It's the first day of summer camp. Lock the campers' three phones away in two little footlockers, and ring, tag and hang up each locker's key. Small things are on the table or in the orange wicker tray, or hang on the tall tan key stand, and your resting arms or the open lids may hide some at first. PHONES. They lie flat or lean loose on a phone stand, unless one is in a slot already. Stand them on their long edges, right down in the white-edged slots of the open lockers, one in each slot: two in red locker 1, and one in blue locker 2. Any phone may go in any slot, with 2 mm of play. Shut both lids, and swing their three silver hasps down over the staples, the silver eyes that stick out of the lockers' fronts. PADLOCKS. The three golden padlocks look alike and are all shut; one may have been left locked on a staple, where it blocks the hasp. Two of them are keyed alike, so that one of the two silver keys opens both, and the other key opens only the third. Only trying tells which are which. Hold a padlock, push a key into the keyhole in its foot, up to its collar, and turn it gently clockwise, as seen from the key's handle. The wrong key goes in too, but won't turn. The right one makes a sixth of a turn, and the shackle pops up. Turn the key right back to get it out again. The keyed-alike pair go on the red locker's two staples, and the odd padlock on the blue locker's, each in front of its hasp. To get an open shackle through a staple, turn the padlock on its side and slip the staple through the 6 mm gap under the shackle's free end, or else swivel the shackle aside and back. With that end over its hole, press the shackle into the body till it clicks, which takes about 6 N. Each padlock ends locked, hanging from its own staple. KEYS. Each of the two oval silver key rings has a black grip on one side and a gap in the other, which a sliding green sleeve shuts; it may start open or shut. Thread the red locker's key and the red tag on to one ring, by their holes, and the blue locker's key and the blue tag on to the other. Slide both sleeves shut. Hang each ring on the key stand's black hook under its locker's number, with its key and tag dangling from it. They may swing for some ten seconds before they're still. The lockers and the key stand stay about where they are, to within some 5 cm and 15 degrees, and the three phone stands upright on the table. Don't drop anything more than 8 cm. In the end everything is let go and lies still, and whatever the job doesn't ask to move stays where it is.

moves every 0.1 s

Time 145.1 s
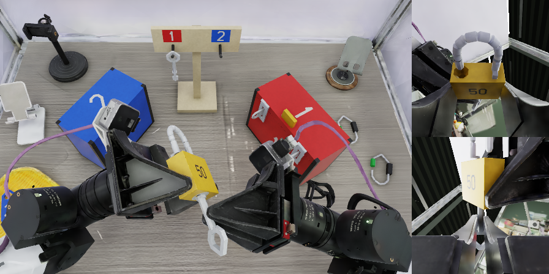C561 R502583274411461524457589485007 L500582283584449522453414480054

R500510503497501499494 L501512500496501502490
R500506503 L501507500497501501490
R500502502 L501504499
L501502499
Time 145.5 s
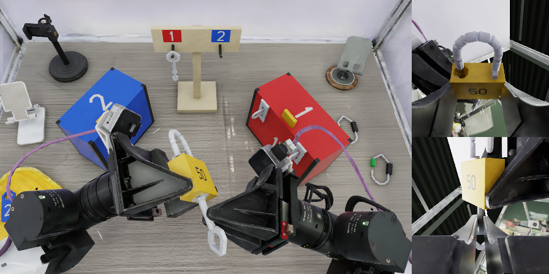C561 R502585274411462525457589483007 L500584283584451523454413483054

L501501499
L501501499
L501501499
L501501499
L501501499
hold
L501501499
L501501499
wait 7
R500500501501501496494 L501501499499501504490
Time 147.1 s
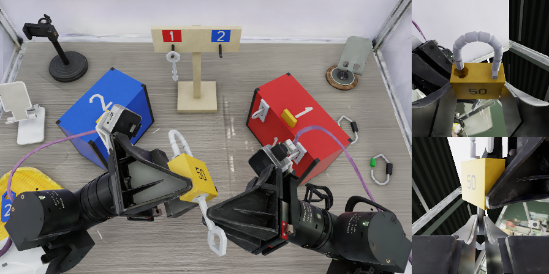C561 R502585274411462525457589483007 L500584283584451523453413484054

R500500501502501493494 L501501499498501507490
R499500500505500487494 L501501499496501511490
R498498499507499483494 L500499499496500514490
R499496499510499479494 L501498499496500516490
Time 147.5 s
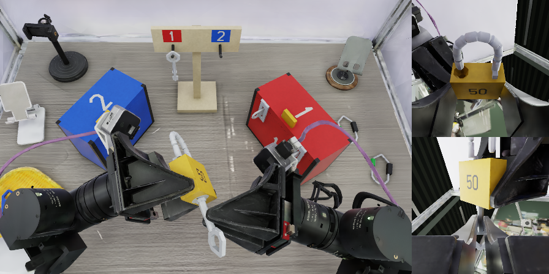C561 R502585274408469525465592484007 L500585283587457525459410488054

R499499500510499477494 L502500500496501518490
R500502499510500476494 L502504501496501520490
R500505498510500475494 L502507500495501521490
R500507496509499477494 L501509500495502522490
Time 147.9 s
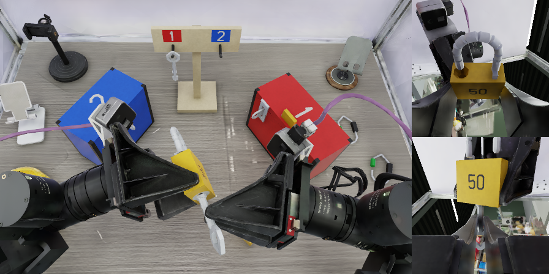C561 R502583274404488524486599493007 L500583283592473528474404493054

R501508495509498479494 L500510501494502523490
R501509496507498485493 L499511503494501522490
R501507496505497490493 L497511505495500520490
R500504495504497495493 L496508505497499514490
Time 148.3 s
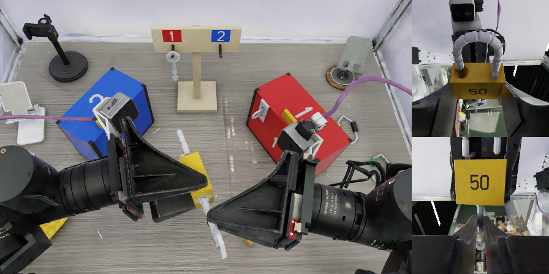C561 R503585273403500525500600497007 L501585283596493525493400501054

R500500496503496498493 L495504504499499509490
R500496496503496500493 L496499503501499504490
R500492496504496501493 L496495503503498501490
R500490496504497502493 L496492503504498500490
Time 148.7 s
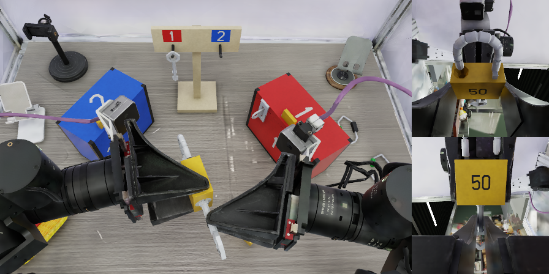C561 R502587273403504524503600497007 L501588283597499525498400504054

R500489496504497502493 L495491504504498500490
R501490495503497503493 L496492504503498500490
R501492496502498503493 L496494503
R501495496501498502493 L497497504
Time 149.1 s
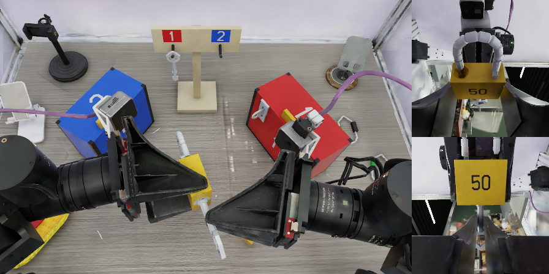C561 R502585273403503523503600499007 L501586282597499525499400502054

R500497498 L498497503
R500497498 L498497503
R500497498 L499497503
R500498498 L499498504
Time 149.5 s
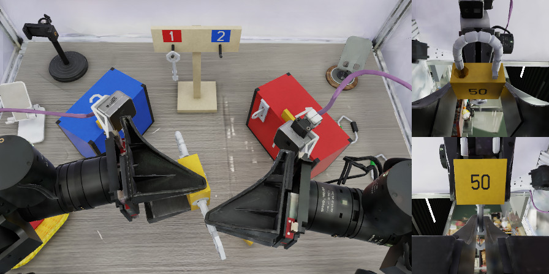C561 R502585273402502522502600499007 L500586282597499524499400501054

R500498499 L499499504
L499499504
L500499503
hold
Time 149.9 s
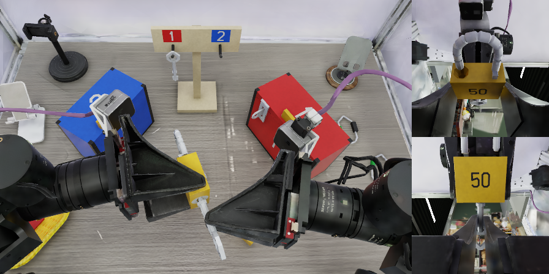C561 R502585273402502522502600499007 L500586283597499525498400501054

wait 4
R501500498 L500500501
R502500496 L499500503
R502500495 L498500504
R503500495 L498500506
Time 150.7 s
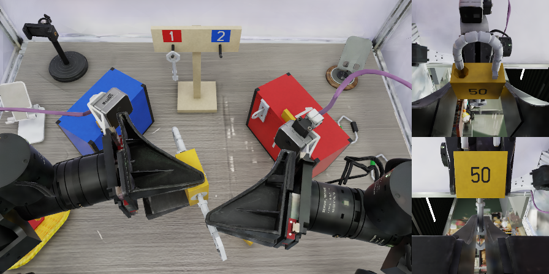C561 R502585273402502522502600500007 L500585284596498527498400501054

R503501494 L498501506
R504502494 L499502505
R504503494 L500503505
R503504495 L501504504500503500490
